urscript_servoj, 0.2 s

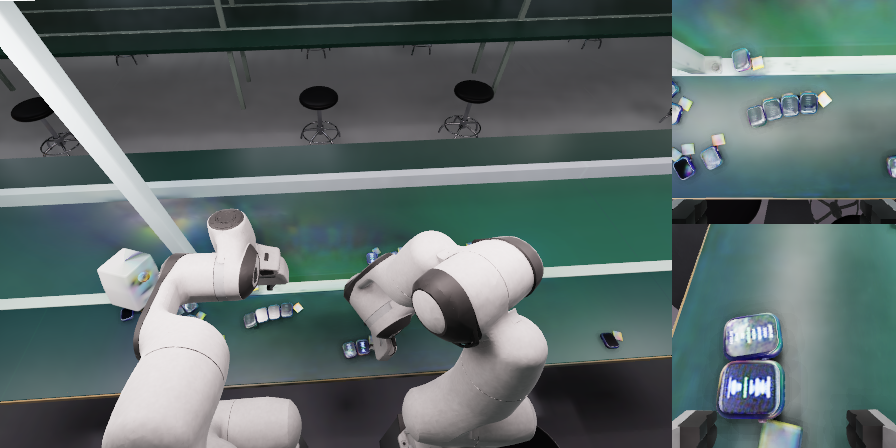R joints -3 10 30 -162 82 164 -103, 282 -90 51, -6 38 -92, 100 6 -4, 69. L joints 1 -39 -1 -158 1 119 45, 329 233 314, 0 2 -100, -1 -100 -2, 78. Camera -113 35 1107, 63 -3 -78, -6 -100 -1
servoj([-0.0563, 0.1826, 0.5181, -2.8189, 1.4323, 2.8542, -1.7993]) # right
rq_move(29) # right
servoj([0.0141, -0.6796, -0.0113, -2.7627, 0.0149, 2.0847, 0.7897]) # left
rq_move(0) # left

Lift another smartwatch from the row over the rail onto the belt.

servoj([-0.0440, 0.0928, 0.5488, -2.8891, 1.5002, 2.8431, -1.8238]) # right
rq_move(30) # right
